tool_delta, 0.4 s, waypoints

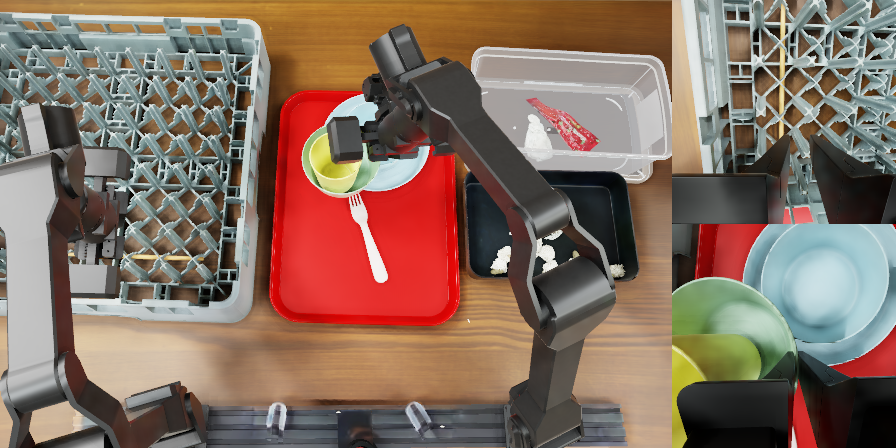R 67 781 373, -25 96 16, 96 22 18, 1. L -296 731 228, -8 99 13, 2 -13 99, 14. Camera 900, 0 95 31, 100 0 0

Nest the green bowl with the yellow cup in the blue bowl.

R522550490488516569499 L500500500500500500501
